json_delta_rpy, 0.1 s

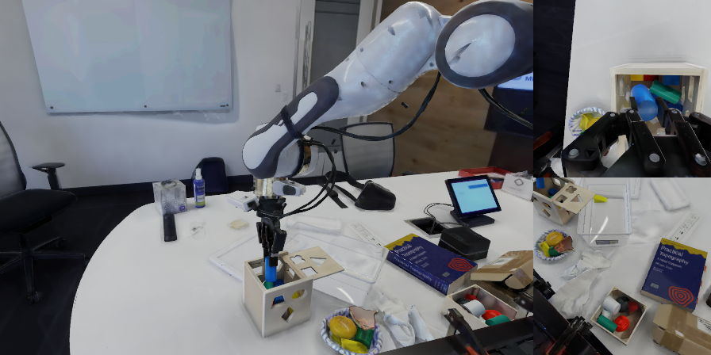R 488 398 186, -28 6 -96, 95 12 -27, 29. Camera -147 609 661, 90 -28 -35, -29 -96 3

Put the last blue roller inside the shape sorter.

{"arm": {"position": {"x": -1.2, "y": 0.2, "z": -5.6}, "grip": 0.00}}
